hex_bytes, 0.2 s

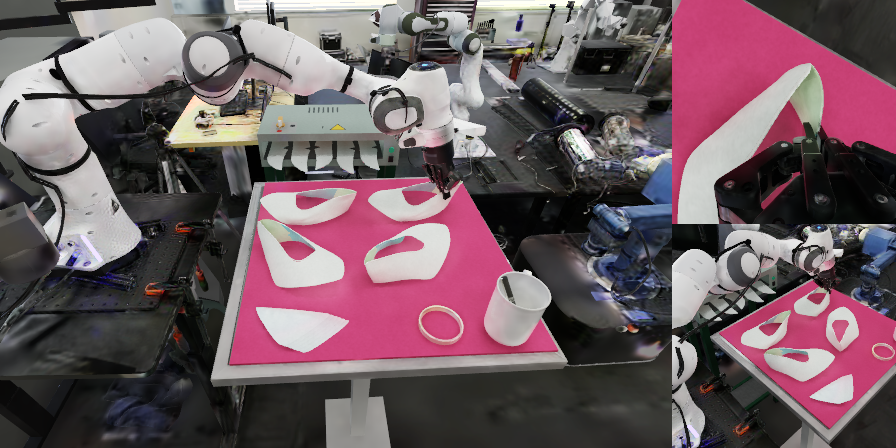R 293 560 822, 30 95 -1, 47 -16 -87, 6. Camera 632, 0 63 78, 100 0 0

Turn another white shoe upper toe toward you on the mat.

800800800800800800FF8
